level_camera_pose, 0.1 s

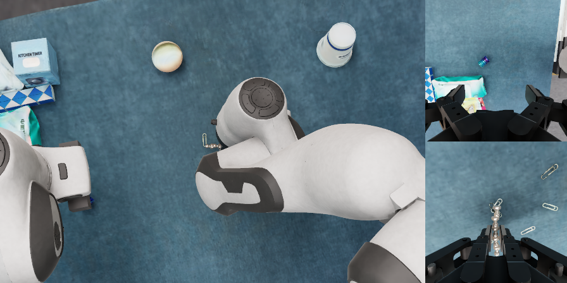R 27 1200 268, -14 99 0, -5 0 -100, 11. L -248 947 122, -1 100 -1, 21 -1 -98, 85. Camera 1248, 0 97 22, 100 0 0
R507800317486599500495500400011 L438737280499600499521499402085

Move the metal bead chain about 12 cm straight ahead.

R506803317486599500495499400000
